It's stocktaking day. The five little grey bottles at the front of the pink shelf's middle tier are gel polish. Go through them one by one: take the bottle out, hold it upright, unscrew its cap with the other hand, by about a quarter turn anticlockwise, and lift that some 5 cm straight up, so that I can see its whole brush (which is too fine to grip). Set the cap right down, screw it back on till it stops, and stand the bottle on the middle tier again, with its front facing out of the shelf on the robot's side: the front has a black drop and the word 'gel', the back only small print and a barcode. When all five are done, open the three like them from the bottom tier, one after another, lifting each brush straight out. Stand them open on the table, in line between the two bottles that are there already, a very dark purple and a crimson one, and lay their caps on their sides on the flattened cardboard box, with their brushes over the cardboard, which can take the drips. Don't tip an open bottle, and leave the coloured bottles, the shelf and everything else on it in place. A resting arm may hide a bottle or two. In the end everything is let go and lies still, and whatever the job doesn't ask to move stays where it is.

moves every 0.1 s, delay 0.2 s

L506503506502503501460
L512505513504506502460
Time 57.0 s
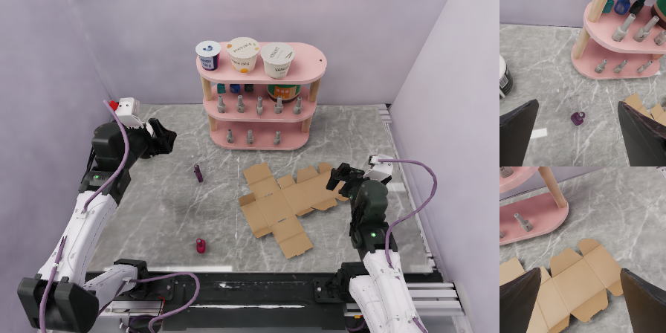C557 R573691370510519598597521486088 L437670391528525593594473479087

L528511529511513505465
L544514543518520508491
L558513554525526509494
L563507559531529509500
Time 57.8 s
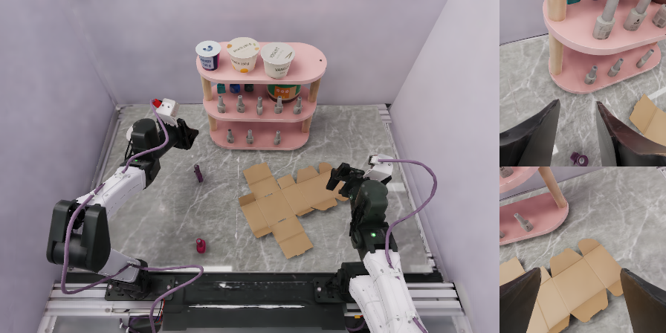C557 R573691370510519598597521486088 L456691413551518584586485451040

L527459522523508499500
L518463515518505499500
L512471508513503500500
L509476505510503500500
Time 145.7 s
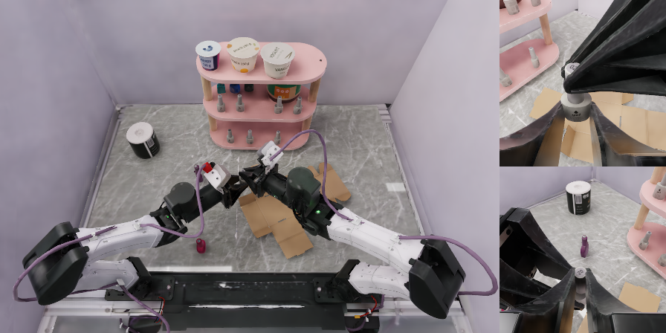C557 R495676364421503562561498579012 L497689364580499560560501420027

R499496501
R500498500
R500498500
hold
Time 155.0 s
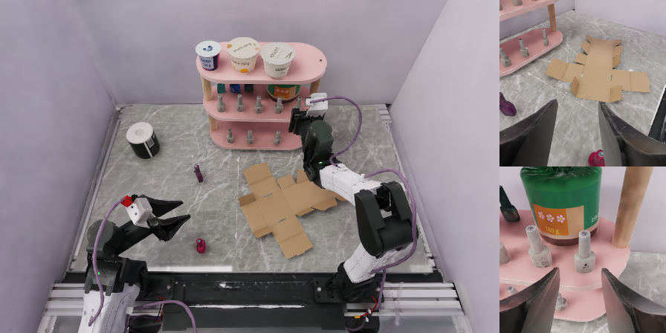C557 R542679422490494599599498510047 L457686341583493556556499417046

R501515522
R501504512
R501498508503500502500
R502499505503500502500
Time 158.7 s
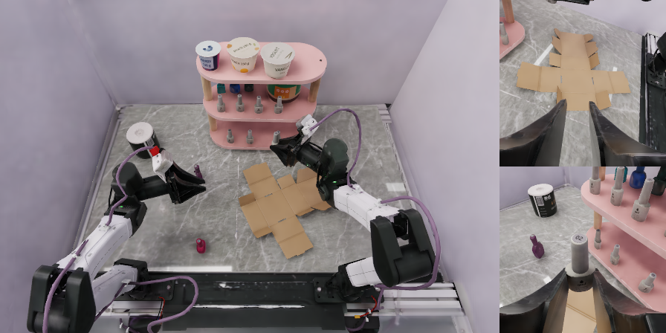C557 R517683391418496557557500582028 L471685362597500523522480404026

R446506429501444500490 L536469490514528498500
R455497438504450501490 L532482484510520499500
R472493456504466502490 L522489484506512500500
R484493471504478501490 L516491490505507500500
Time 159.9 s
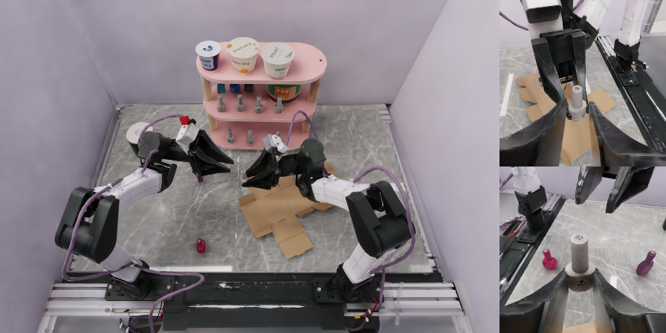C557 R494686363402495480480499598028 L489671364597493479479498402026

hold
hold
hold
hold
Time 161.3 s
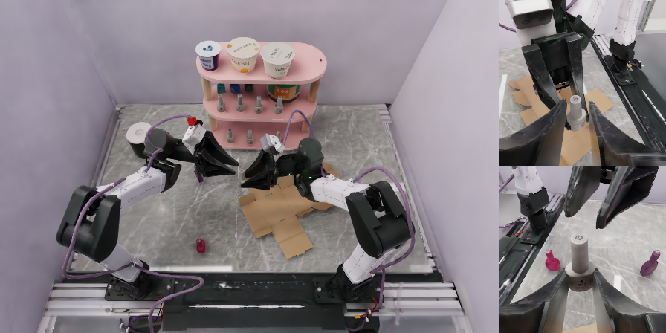C557 R493687363402496480480501598028 L493672362597494475475497403026

L510510501504495505500
L504511502504496505500
L501510502504496505500
L498505500504497503500
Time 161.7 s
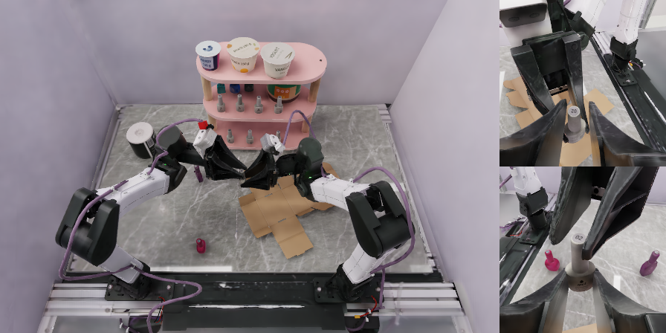C557 R493687363402496480480501598028 L498675361597497475475496403026

L498501499503498501500
L498495498504498500500
L498492498504499499500
L498492497504499499500
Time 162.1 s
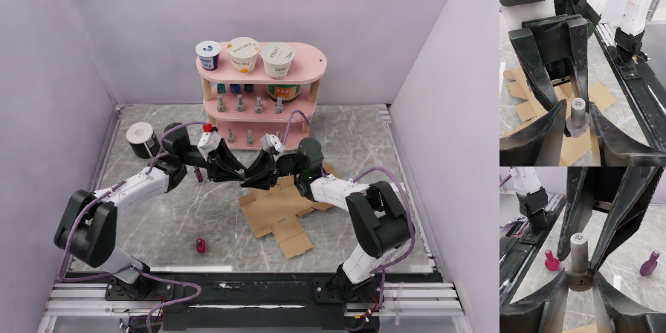C557 R493687363402496480480501598027 L499679362597501477477495403026

L498491497504499498500
L498491497504499498500
L499495498
hold
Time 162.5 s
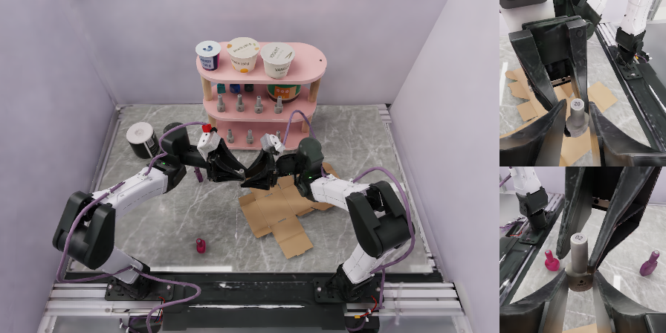C557 R493687363402496480480501598027 L498678361597501477477497403026

L500502500
L500503501
L500503500
L500504500
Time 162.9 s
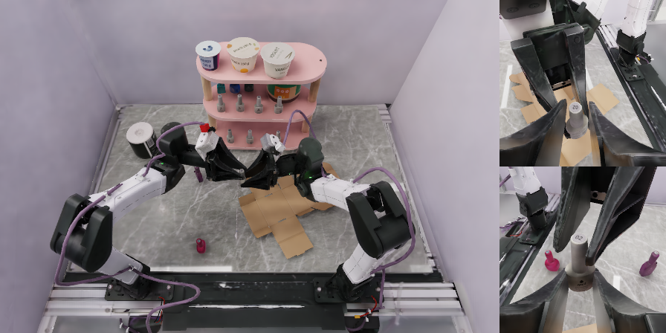C557 R493686363402496480480501598027 L498676361598501478478499402026

L500504500
L500505500
L500505500
L500505500
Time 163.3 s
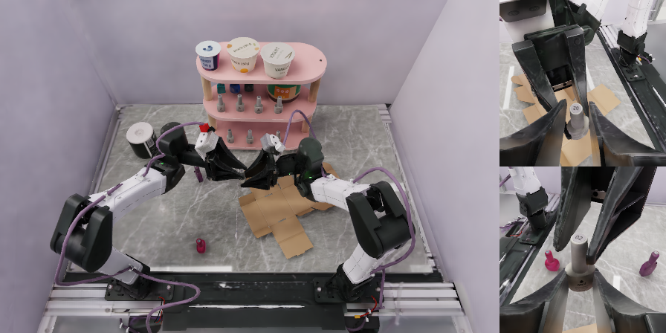C557 R493686363402496480480501598027 L498676361598500478478501402026

L500504500
L500503500
L500502500
hold
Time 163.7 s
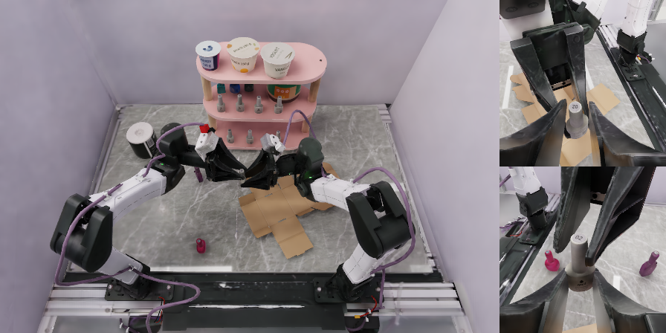C557 R493686363402496480480501598027 L498676361598500478478500402026

hold
L500501501499500501474
L500500501499500501474
L500500501499500501484
L500499501499501501488
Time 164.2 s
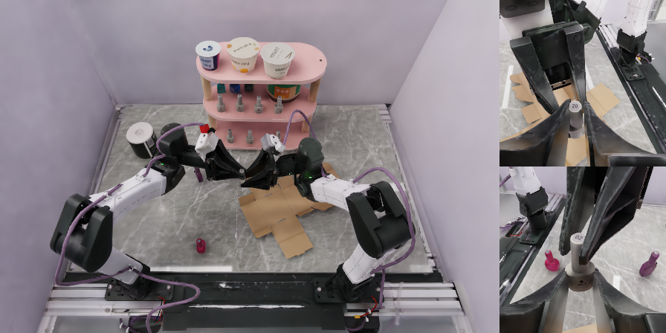C557 R493686363402496480480501598027 L498676361598500478478500402014

R500500501500503500490 L500499501499498501488
R500500501500506500490 L500499501499494501488
R500501501500515500490 L500499502499485500490
R500500502500524500490 L500499502500477500490
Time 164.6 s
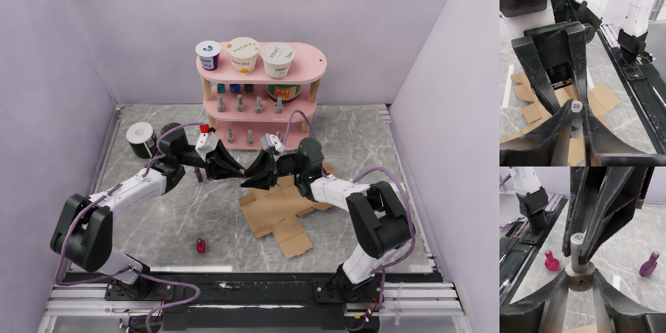C557 R493686363402496480480501598027 L498676361598501478478500402012

R500503501500531500490 L500501501499470500490
R500503505500535500490 L500501505499466501490
R501506509499538500490 L499504510497462501490
R501509511498539499490 L499506513497461502490
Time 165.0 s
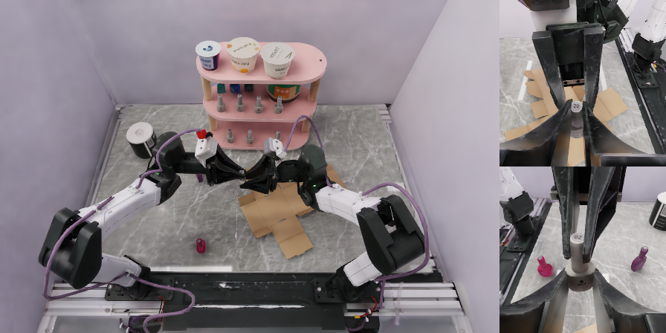C557 R493685361400495498498499600027 L498675360600500497497502400012

R501511511498538499490 L499508513497462502490
R501510510498536499490 L498508512497464502490
R502510508499528499490 L498507509498472501490
R502509505499520499490 L498506506498479501490
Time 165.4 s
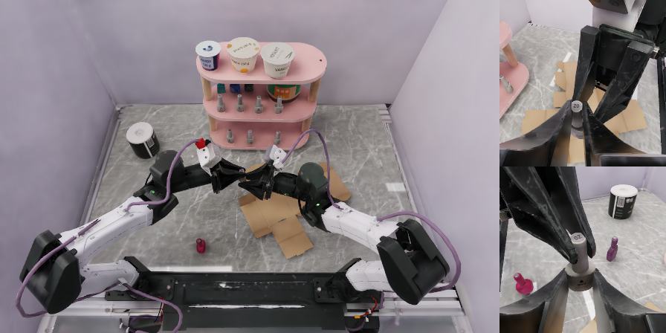C557 R494684363406496534534499594027 L498674362595501532532501405012

R502507503500511500490 L499499504499488500490
R501505500500506500490 L499492501499494500490
R501504498 L499481499
R501503497 L499471498
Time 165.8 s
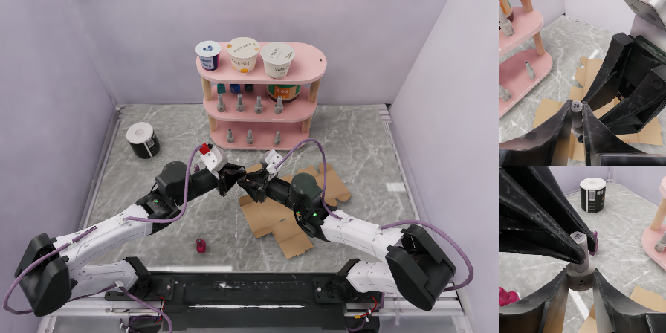C557 R494686364415498552552499585027 L497676364586503552552501414012

R501502497 L500463498
R501503498 L500456498502500497490
R501506498 L499460498503500496490
R501507498 L499466497503500496490
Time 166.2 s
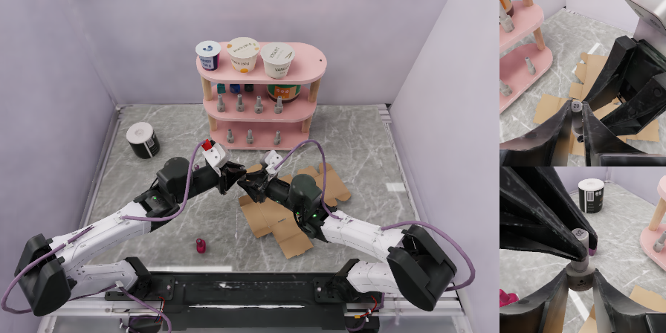C557 R494685364415497553553499585027 L497674364585508552552500415012

R500507498 L498474498503500495490
R500505499 L498476498504500495490
R499503500 L499473498505500494490
R500503500 L499472499505500494490
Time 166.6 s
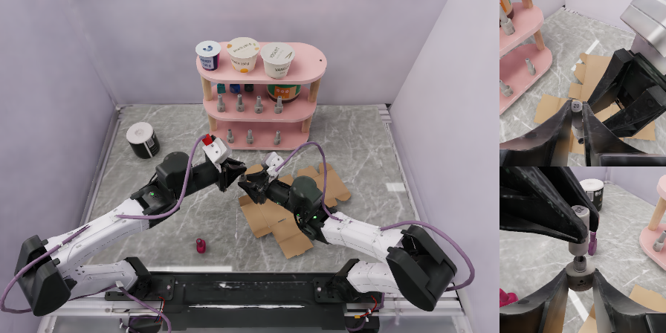C557 R495686364415497553553499585027 L497671364585510552552500414012

R500502500 L499472499505500494490
R500502500 L499473499505500494490
R500503500 L499480499504500495490
R500502500 L500489499502500497490
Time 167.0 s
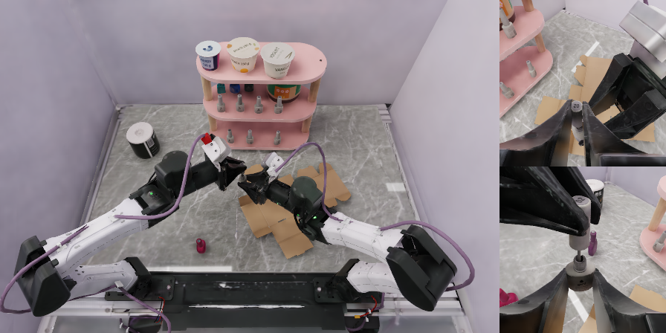C557 R495686364415497553553499585027 L497668364585508552552500415012

R500502500 L501496501
R500502500 L501499501
R500502500
R500502500
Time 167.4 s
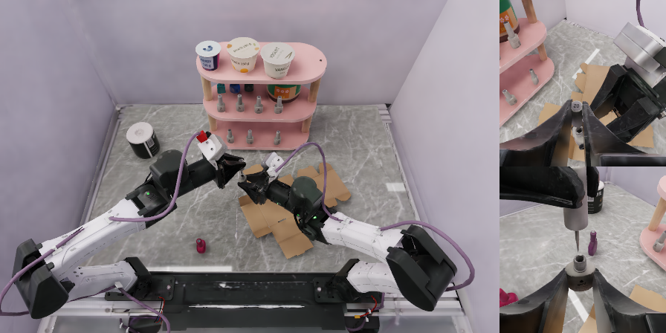C557 R495686364415497553553499585027 L497664363585504552552501415012

R500502500
R500502500
R500502500 L501502501
R500502500 L501502501
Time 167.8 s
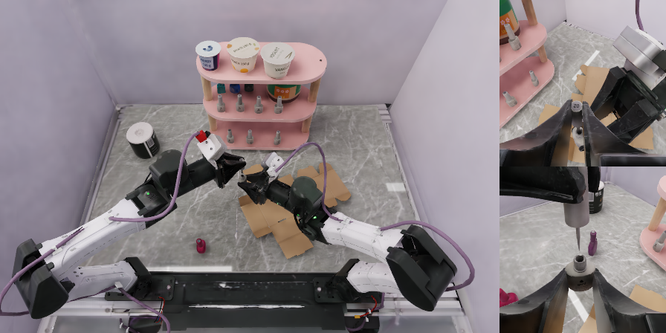C557 R495686364415497553553499585027 L497664364585503552552501415012

R500502500 L501502501
R500502500 L501502501
R500502500 L501502501
R500502500 L500506500
R500502500 L500508500
L500517499
L500527499
L499539499
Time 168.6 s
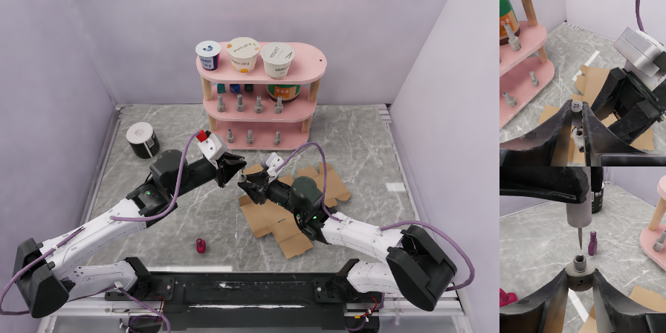C557 R495686364415497553553499585027 L497664364585503552552501415012

L499544499
L499536499
L499527499
L499517499
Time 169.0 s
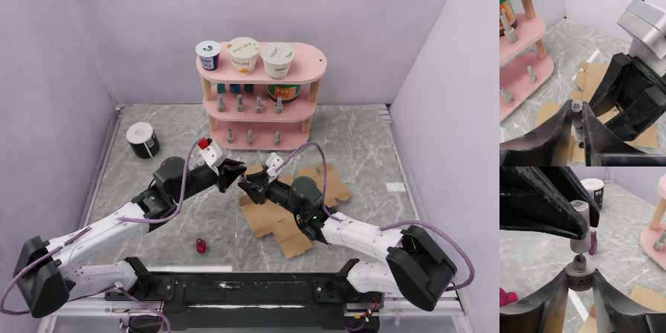C557 R495686364415497553553499585027 L497670364585502552552501415012

L499513499
L499513499
L498515498
L498517498
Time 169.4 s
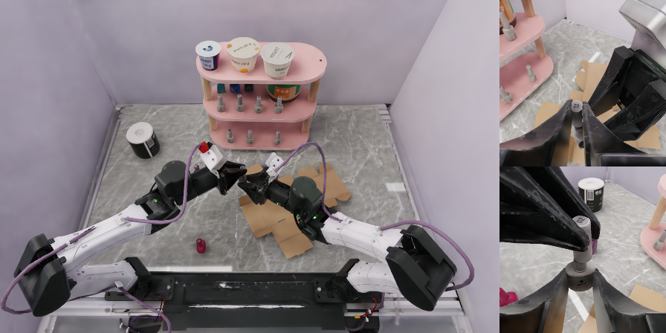C557 R495687364415497553553499585027 L497673364585501552552501415012

L498517498498500502490
L498515498
L499509499
R499496500 L499505499
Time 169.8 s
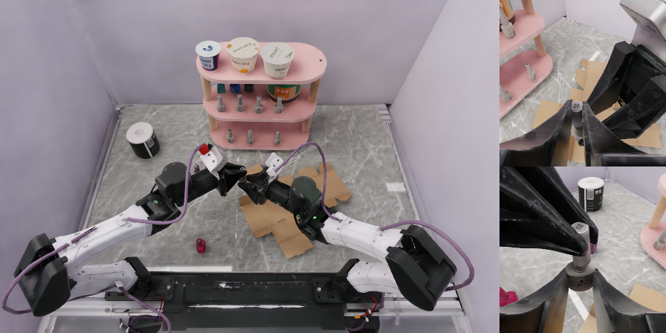C557 R495687364415498553553499585027 L497675364585501552552501415012

R499494500 L500503500
R499495500
R499495500
R499495500
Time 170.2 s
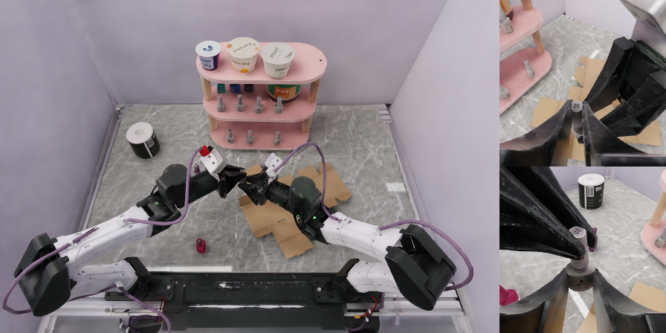C557 R495688364415499553553499585027 L497677363585502552552501414012

R499495500 L500498500
R499495500 L500494500
R499496500 L500485500
R500496500 L500476500
R500497501 L500466501
R500498501 L499459500
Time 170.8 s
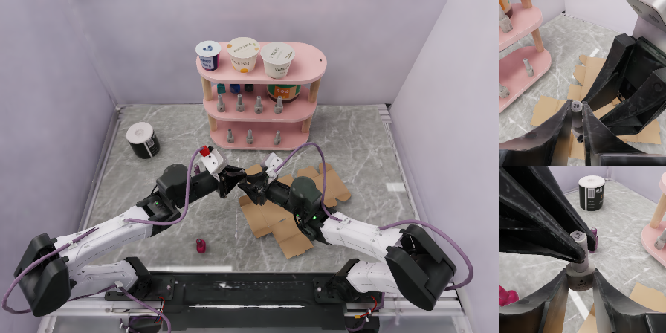C557 R494687363415498553553499585027 L497677363585504552552500414012

R500498501 L499462499
L498470499
L498478498
L497482498
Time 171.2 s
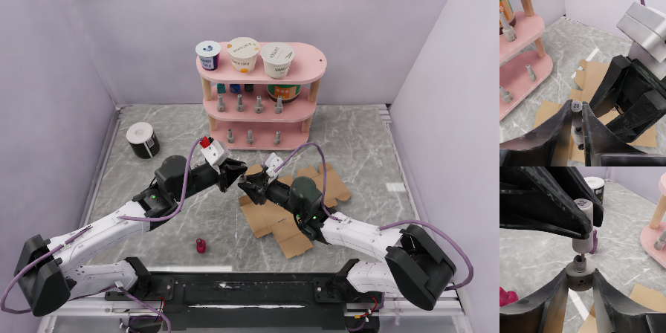C557 R494687364415498553553499585027 L498670364585504552552500414012

L498482498
L498481498502500498490
L498479498503500497490
L498478499503500497490
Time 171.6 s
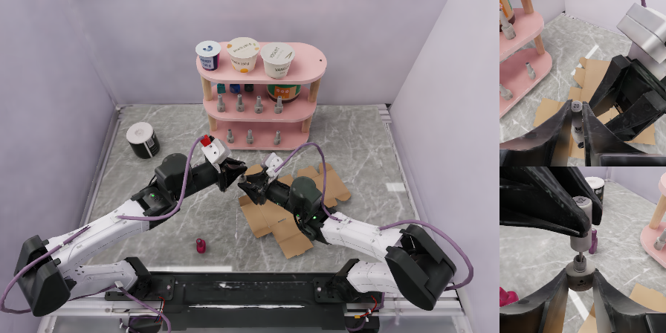C557 R494687364415498553553499585027 L497670364585506552552500414012

L498480499503500497490
L498487499
L499496499
L500502500
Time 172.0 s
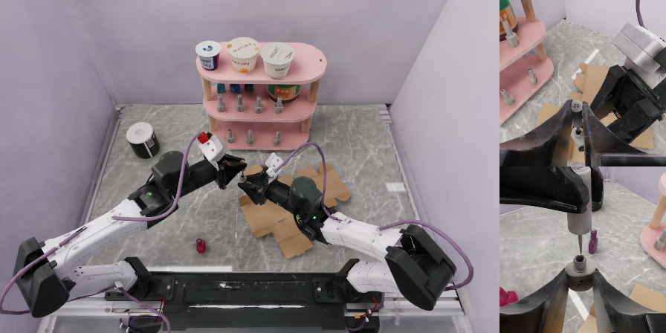C557 R494687364415498553553499585027 L497666364585504552552500414012

L500504501
L501503501
L501502501
L501502501
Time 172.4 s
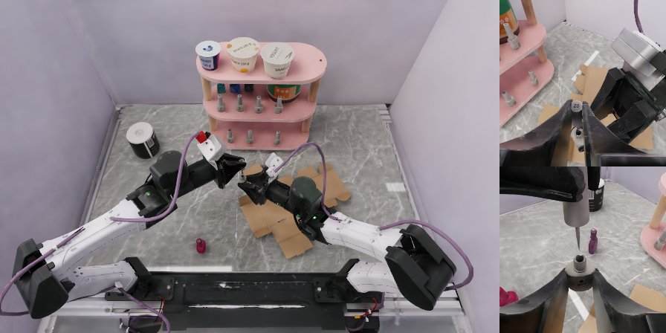C557 R494687364415498553553499585027 L497664363585503552552501414012

L501502501
hold
hold
hold
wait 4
